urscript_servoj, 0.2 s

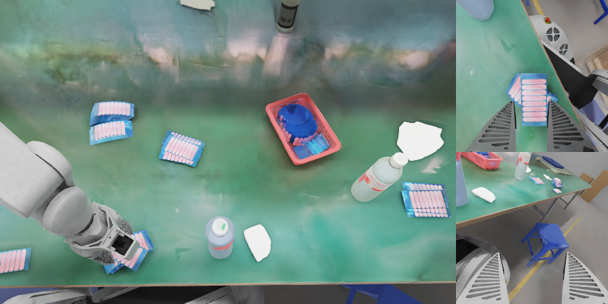R joints -138 -62 66 -168 114 -63 -54, 370 -256 94, 78 3 -63, 34 -86 37, 119. L joints -83 20 148 -142 -157 43 8, 237 121 73, -1 0 -100, -75 -66 1, 63. Camera 419 -101 831, 19 42 -89, 92 -39 2
servoj([-2.4022, -1.0853, 1.1453, -2.9354, 1.9832, -1.0991, -0.9502]) # right
rq_move(2) # right
servoj([-1.4438, 0.3491, 2.5807, -2.4801, -2.7402, 0.7467, 0.1433]) # left
rq_move(120) # left

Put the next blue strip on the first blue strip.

servoj([-1.4725, 0.3735, 2.6025, -2.4423, -2.6981, 0.8059, 0.1071]) # left
rq_move(117) # left
